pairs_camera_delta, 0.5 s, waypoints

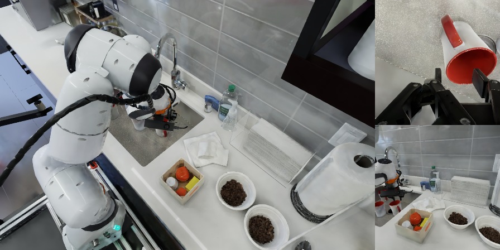R -119 -31 1143, 1 30 96, -98 -17 6, 47. Camera 1047, 0 -61 -79

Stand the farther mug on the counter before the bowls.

position x=+8 y=+17 z=+68 rotation rx=+0.3 ry=+0.4 rz=+0.3 grip=-1
